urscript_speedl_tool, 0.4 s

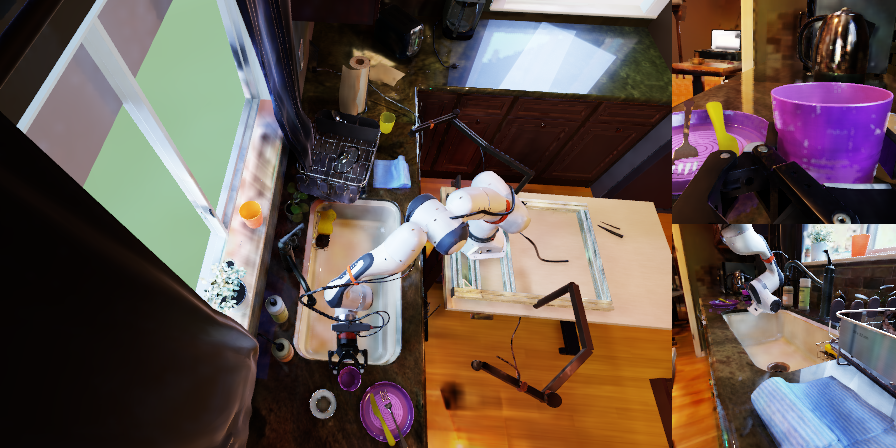R 48 1359 107, 4 -5 -100, -100 -2 -4, 70. Camera 1428, 0 89 47, 100 0 0

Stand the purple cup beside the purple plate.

speedl(in_tool([0.002, -0.001, -0.001, 0.00, 0.01, -0.01]), a=5)
rq_move(168)
